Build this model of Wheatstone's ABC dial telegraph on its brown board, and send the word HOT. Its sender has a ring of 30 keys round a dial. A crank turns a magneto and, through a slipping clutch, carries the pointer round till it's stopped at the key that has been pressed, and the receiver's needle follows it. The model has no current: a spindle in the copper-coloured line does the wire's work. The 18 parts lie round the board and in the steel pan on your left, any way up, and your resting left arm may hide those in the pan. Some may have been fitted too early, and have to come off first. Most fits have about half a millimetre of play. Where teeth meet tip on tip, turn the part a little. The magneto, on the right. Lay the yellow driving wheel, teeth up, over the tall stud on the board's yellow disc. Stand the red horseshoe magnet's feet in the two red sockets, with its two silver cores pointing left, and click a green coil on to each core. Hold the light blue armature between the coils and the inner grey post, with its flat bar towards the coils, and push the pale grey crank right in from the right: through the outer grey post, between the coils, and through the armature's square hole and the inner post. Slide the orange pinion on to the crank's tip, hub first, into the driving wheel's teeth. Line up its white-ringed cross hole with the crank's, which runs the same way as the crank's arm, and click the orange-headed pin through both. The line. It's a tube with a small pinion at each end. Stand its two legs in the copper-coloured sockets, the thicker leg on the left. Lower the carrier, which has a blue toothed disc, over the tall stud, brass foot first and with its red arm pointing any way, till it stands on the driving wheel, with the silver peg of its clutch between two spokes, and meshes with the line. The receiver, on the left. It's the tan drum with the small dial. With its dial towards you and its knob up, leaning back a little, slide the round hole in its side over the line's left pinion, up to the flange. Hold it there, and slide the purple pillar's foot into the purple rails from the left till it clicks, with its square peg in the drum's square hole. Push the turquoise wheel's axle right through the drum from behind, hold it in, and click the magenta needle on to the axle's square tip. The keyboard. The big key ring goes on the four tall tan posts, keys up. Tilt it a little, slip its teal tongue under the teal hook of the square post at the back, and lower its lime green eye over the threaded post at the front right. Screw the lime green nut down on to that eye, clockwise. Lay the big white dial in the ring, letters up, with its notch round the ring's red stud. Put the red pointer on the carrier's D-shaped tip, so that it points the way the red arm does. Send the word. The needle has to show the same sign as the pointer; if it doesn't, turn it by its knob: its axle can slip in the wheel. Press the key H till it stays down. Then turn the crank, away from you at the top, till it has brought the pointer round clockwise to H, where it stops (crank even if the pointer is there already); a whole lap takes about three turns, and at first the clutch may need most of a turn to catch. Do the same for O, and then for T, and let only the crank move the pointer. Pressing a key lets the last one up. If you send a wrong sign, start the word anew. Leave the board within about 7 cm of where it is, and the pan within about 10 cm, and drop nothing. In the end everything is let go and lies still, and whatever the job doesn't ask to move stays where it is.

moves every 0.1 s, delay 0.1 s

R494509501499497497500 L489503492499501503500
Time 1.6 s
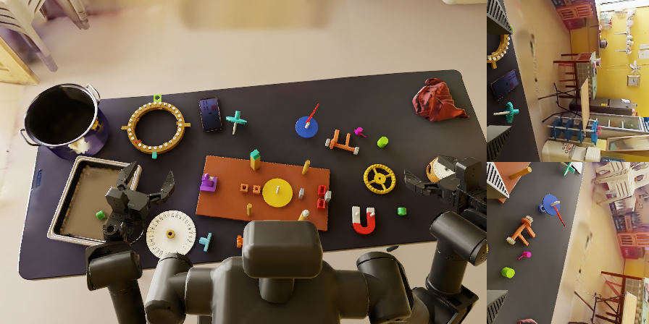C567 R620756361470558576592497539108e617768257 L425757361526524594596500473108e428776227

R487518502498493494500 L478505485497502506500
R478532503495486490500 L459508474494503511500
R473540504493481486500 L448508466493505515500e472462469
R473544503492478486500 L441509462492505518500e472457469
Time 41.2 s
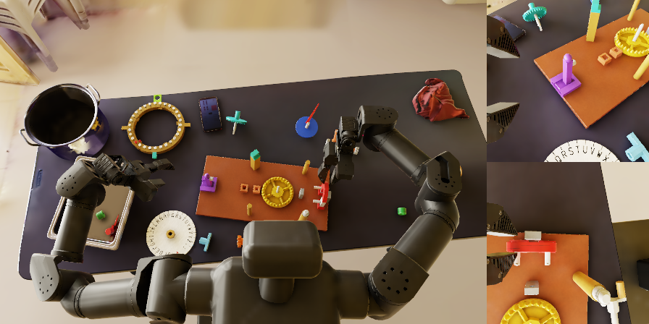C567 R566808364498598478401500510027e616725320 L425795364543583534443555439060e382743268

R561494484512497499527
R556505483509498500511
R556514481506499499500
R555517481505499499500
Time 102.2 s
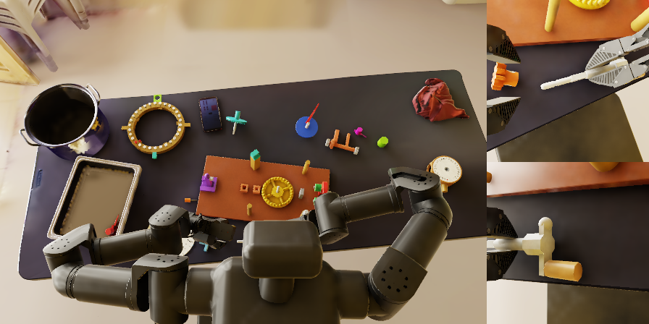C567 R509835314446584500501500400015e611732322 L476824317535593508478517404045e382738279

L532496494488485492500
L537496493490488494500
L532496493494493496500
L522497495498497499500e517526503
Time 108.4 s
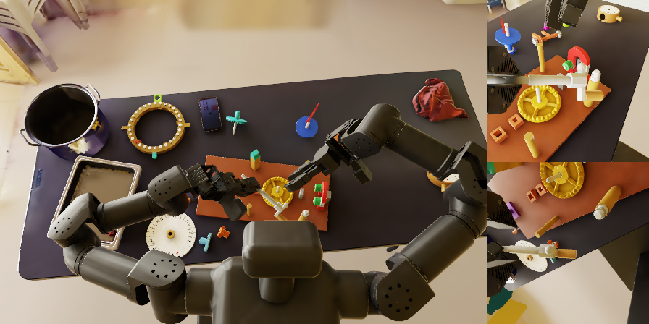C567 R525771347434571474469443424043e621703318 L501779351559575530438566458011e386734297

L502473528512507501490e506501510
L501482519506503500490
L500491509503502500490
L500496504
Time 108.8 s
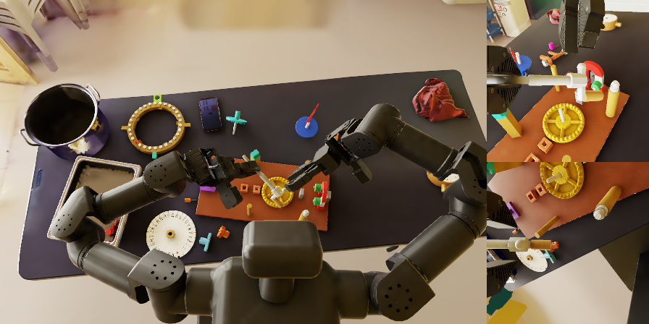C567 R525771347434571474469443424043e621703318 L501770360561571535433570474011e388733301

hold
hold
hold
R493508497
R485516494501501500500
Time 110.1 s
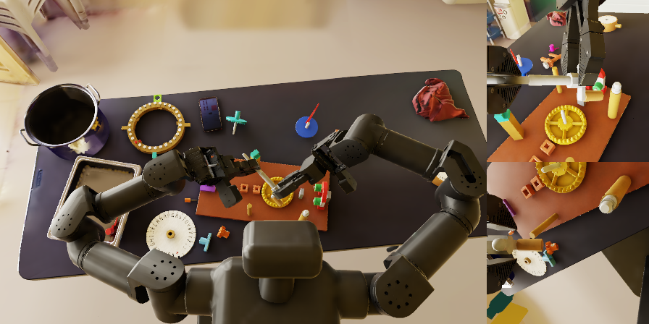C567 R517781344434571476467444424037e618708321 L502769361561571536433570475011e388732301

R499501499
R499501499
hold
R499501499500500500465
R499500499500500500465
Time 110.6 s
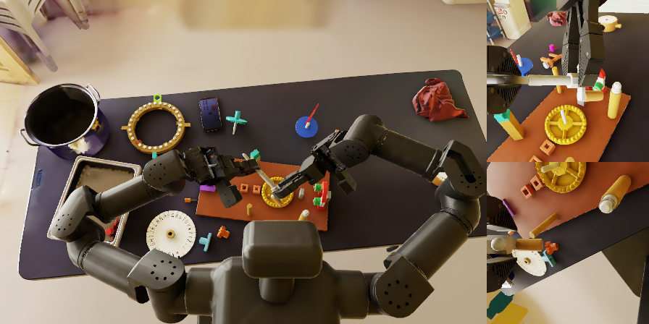C567 R516781344434571476467444424030e618708321 L502769361561571536433570475011e388732301

R500500499499500500475
R500500500500500500477
R500500500500500500477
R500500500500500500477
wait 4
L500500500500500500514
L500500500500500500511
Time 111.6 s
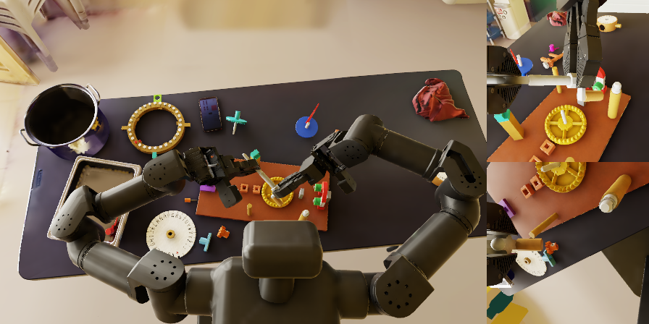C567 R516781343434571476467444424024e618708321 L501769361561571536433570475011e388732301

L500500500500500500509
hold
hold
hold
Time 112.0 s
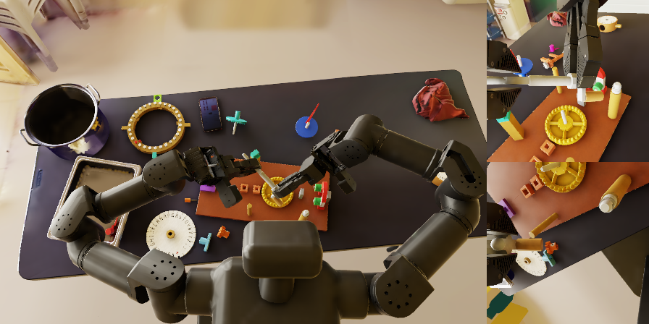C567 R516781343434571476467444424024e618708321 L502769361561571536433570475020e388732300

hold
L493492496
L486484492
L481484489498499499500
L480489487495498498500
R511497500502498497490 L478508484485495493540
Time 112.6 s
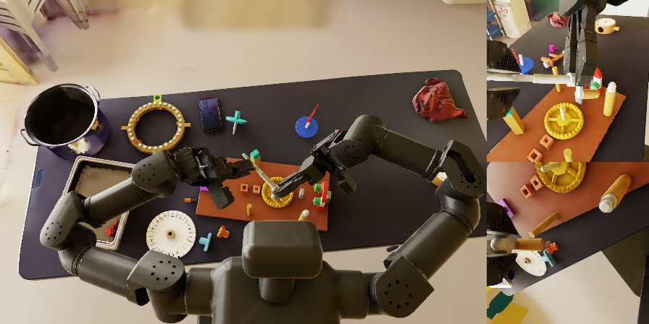C567 R516781343434571476467444424024e619707320 L496764357562571534435570472020e384728295

R522493501504497494490 L478526481475492488540
R541496503506496492490 L476533483472491490540
R555501504508494491490 L479530484474492492540
R562507503507495491490 L480528485475492492539
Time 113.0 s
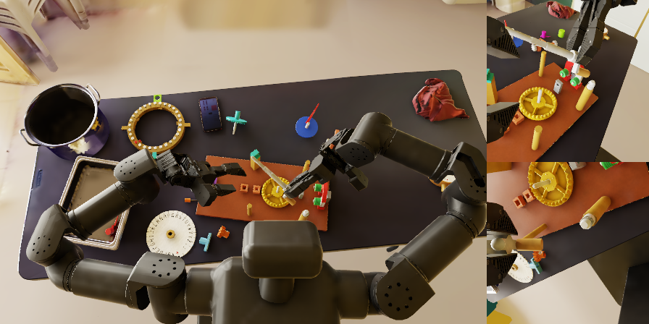C567 R529781344442578477467452418024e622705317 L488773349570569517450565443065e380725285

R561510501506495491490 L479530484474493493527
R561514501506495491490 L477533482474493494514
R560515500506495491490 L475535480474493494500
R559517500505495491490 L471540477474494495500
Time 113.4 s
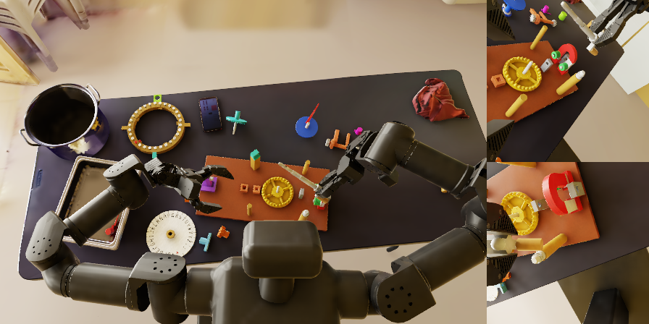C567 R555786346456588481469465412024e630704306 L480784342578563500464545418098e379726281

R558518499505494491490e516511472 L468544475474494496500
R558520499504494491490e515513471 L467547473476495497500
R557522497503495492490 L467548472480496498500
R557525498504495491490 L467548472485497499500
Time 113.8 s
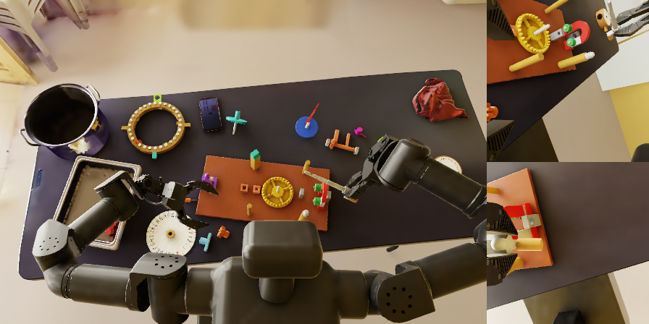C567 R580794347470594485474477406024e637708295 L467801331583555486473516405098e379731279

R557527498504495491490 L466548471488498499500e505522494
R555529499503494491490 L468545472491499500500e506524494
R555532498502494490490 L470543475493498500500
R549539498502494489490 L478531482496499500500
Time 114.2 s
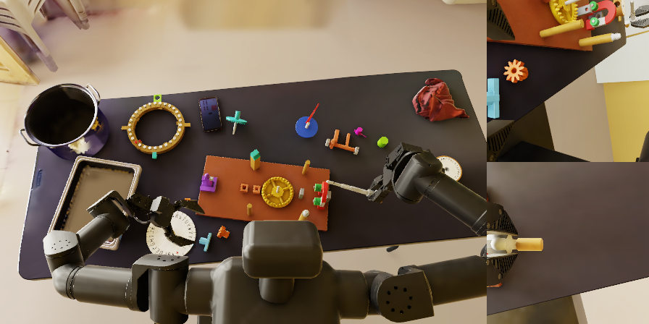C567 R603805349484598490480487403024e640711287 L455819320584550479475502403098e381738278

R543545498502494489490 L485521487
R519542497501495492490 L493509494
R499536498500497495490 L497504497
R489525500
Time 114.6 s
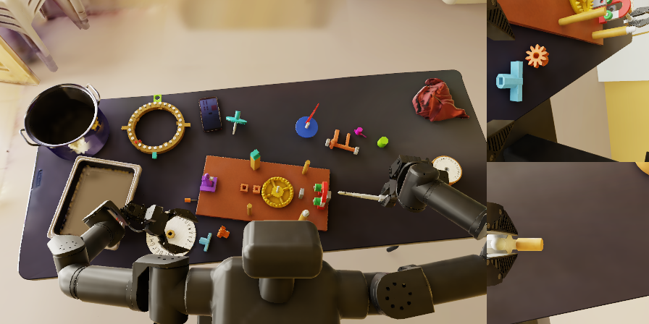C567 R615821350498600494487494401024e640714288 L449827316584550479476500403098e383743277

R489517500
R494508500
R499502500
hold
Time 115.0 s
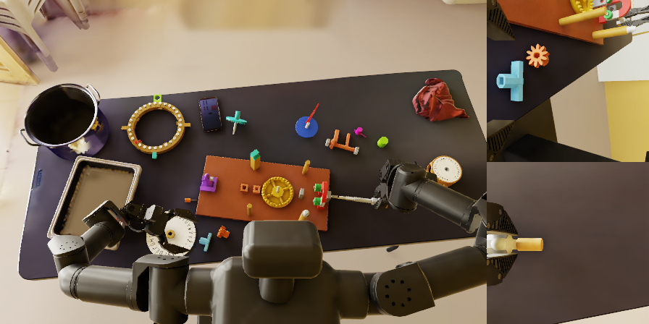C567 R612827349499600493488493401024e638715293 L449827316584550479476500403098e383743277

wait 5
L510505497
L519511495
L522512493
L520511494
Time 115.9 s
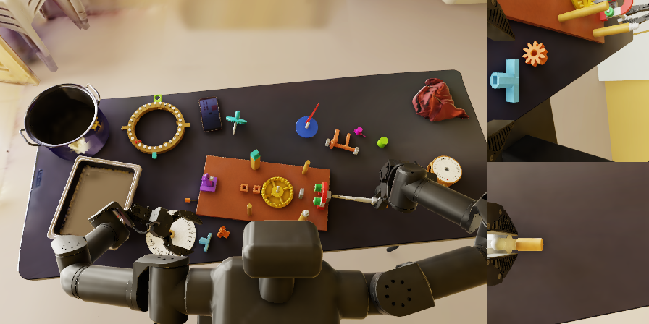C567 R612827349499600493487493401024e638715293 L454830314584550479476500403098e384745278

L517510495
L515508496
L508504498501500501479
L503501499501500501479
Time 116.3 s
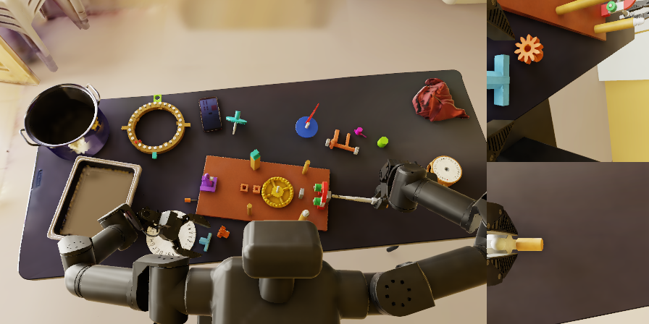C567 R612827349499600493487493401024e638715293 L460833313584550479475500403097e385747278

L500500500500500500483
L500500501500500500493
hold
hold
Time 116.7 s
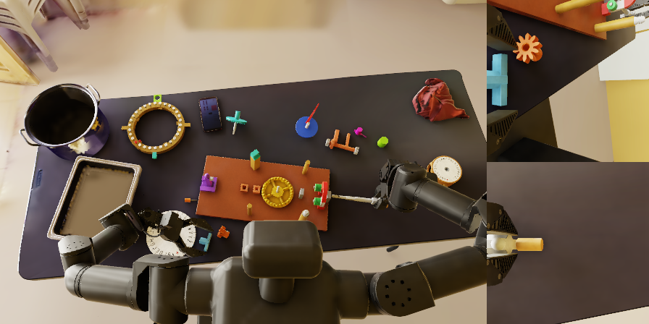C567 R612827349499600493487493401024e638715293 L461834312584551479475500403078e385747278

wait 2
L500500501500500500460
L500500501500500500460
L500500500500500500460
L500500500500500500460
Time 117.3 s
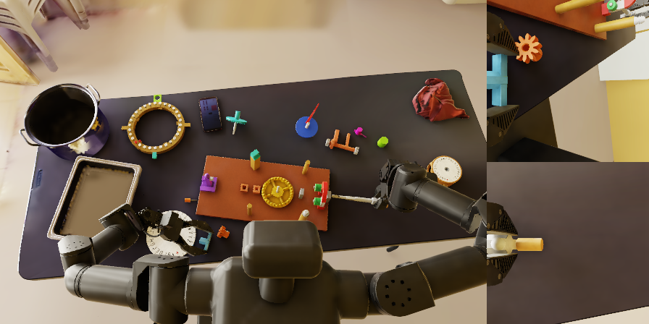C567 R612827349499600493487493401024e638715293 L461834312584551479475500403066e385747278

L500500500500500500460
L500500500500500500460
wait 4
L500489500
L500477500
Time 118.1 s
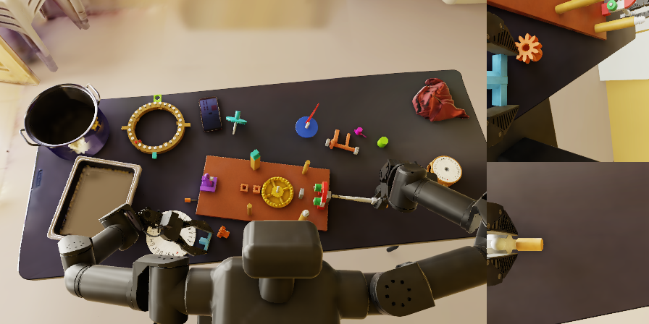C567 R612827349499600493487493401024e638715293 L461833312583551478475500403066e385746278

L506462504
L513453506
L528451512
L540454516
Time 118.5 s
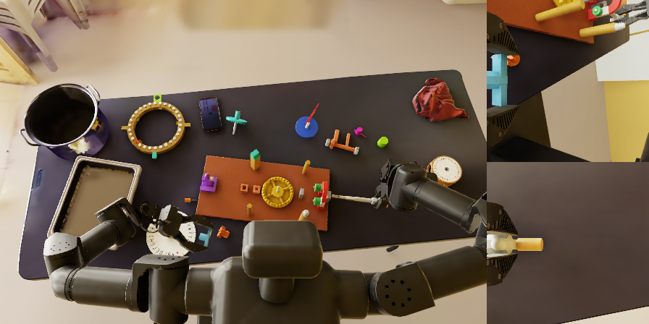C567 R612827349499600493487493401024e638715293 L464818314583551479476499403066e380737276

L549457519501500498490
L550461520
L553465521501500499490
L554468522
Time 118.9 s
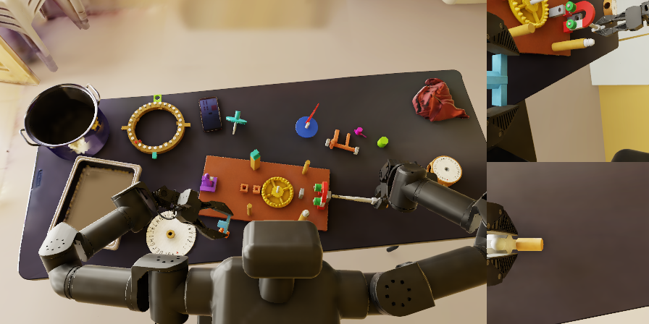C567 R612827349499600493487493401024e638715293 L482803323583551479477498403066e381736280

L556471522500500499490e519530523
L556474523e525534526
L557478523500499499490
L557481524
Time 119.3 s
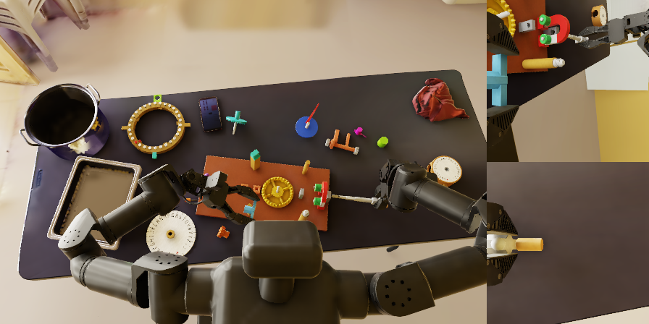C567 R612827349499600493487493401024e638715293 L505793333584551480478497402066e390747291

L558484524500498499490
L558490525
L557498524499498500490
L557503525499497500490e554522526
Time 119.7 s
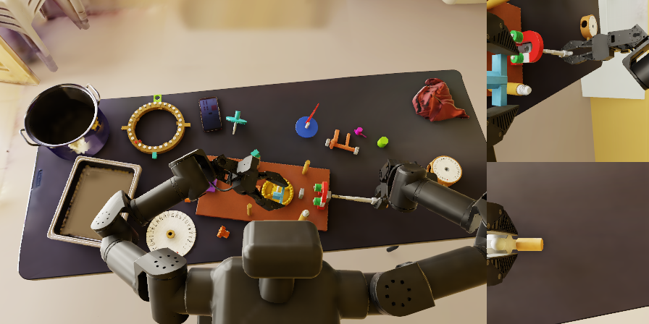C567 R612827349499600493487493401024e638715293 L529788343584551482481497402066e406757306

L554516524498497500490e555522518
L552524521497497499490
L540542517497497501490
L530551513498497501490
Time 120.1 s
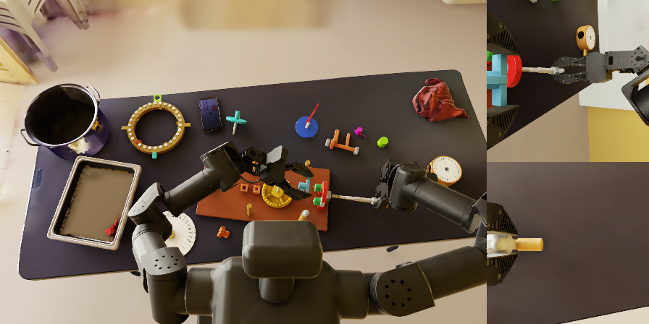C567 R612827349499600493487493401024e638715293 L550796354585550484485495401066e427764314

L515553507498497501490
L506549500
L502536500
L501525498
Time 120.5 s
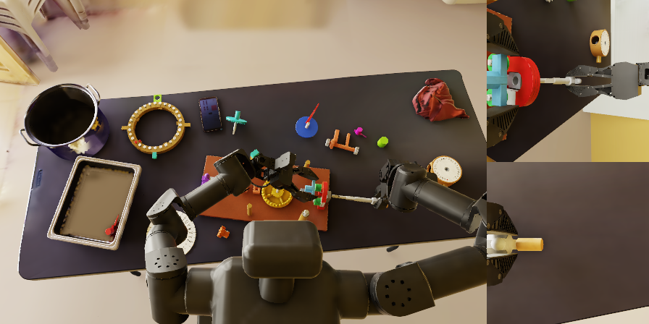C567 R612827349499600493487493401024e638715293 L556815357585551486488494401066e437769313

L500511499
L500504498
L501499498
L501499498
